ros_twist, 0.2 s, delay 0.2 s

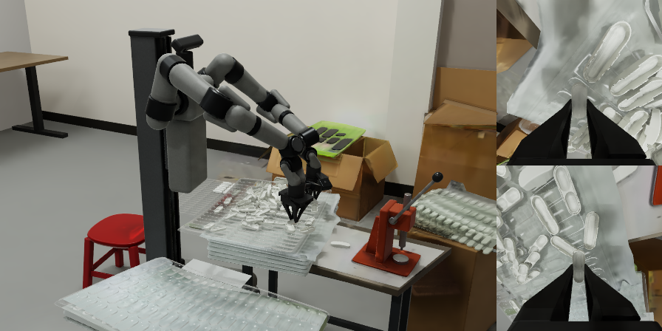R 436 -110 137, -5 7 -100, 91 -40 -8, 18. L 419 188 86, 0 0 -100, -72 -69 0, 23. Camera 872 -1632 899, -35 87 -34, 93 37 0

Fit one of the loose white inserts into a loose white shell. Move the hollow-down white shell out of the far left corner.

right_twist: {linear: {x: 0.036, y: 0.074, z: -0.030}, angular: {x: 0.01, y: 0.03, z: -0.01}}
right_gripper: {position: 0.011}
left_twist: {linear: {x: 0.003, y: 0.001, z: 0.007}, angular: {x: -0.01, y: -0.02, z: -0.01}}
left_gripper: {position: 0.035}
